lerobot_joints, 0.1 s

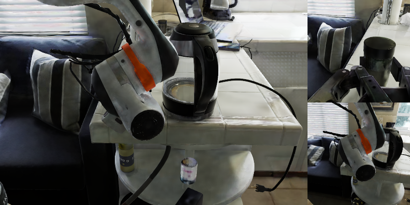R joints -32 0 -6 -155 95 104 26, 466 -58 378, 74 65 -18, 66 -75 -1, 43. Camera -187 -509 753, 77 41 -49, 47 -88 0
{"j1.pos": -31.5, "j2.pos": 0.2, "j3.pos": -6.0, "j4.pos": -154.6, "j5.pos": 94.8, "j6.pos": 104.0, "j7.pos": 25.5, "grip.pos": 49}

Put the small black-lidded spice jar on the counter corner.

{"j1.pos": -31.6, "j2.pos": -0.2, "j3.pos": -6.1, "j4.pos": -154.9, "j5.pos": 94.8, "j6.pos": 104.0, "j7.pos": 25.6, "grip.pos": 73}
